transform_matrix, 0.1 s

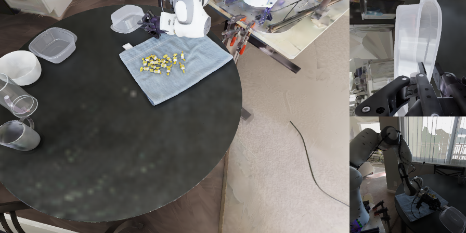R 554 -246 57, 33 -89 -32, -11 30 -95, 18. Camera 973 466 695, -30 -34 -89, -75 66 0
matrix: -0.938 -0.105 0.330 0.554 -0.346 0.299 -0.889 -0.246 -0.005 -0.948 -0.317 0.057; gripper: 0.018

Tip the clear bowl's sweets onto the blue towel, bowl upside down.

matrix: -0.938 -0.149 0.312 0.552 -0.346 0.406 -0.846 -0.245 -0.001 -0.902 -0.432 0.038; gripper: 0.017
